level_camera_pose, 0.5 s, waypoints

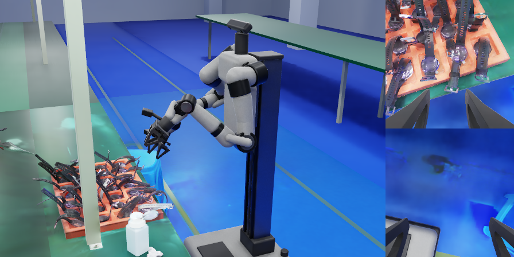R -202 919 2133, -47 82 -32, -54 2 84, 89. L -186 681 1701, -71 69 -10, -7 7 99, 39. Base. Camera 834, 0 34 94, 100 0 0
R450730783453582468446502584089 L454670675429569490493507599039 B500500500

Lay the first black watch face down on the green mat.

L453682666434571475486521597038
